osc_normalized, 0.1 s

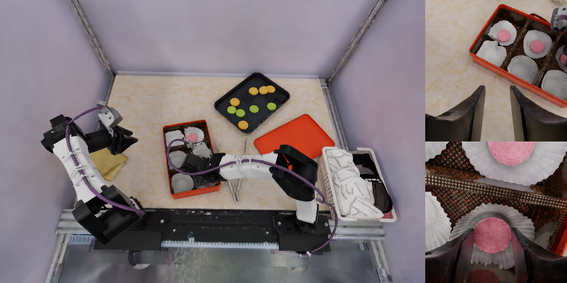R 173 69 29, 42 18 -89, 40 -92 0, 43. L 236 313 253, 62 -69 -39, -75 -67 -1, 29. Camera -149 42 932, 48 0 -88, 2 -100 1

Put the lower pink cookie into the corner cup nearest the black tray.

[0.002, 0.002, -0.010, 0.000, 0.000, 0.000, 0.21, 0.000, 0.000, 0.000, 0.000, 0.000, 0.000, 0.29]
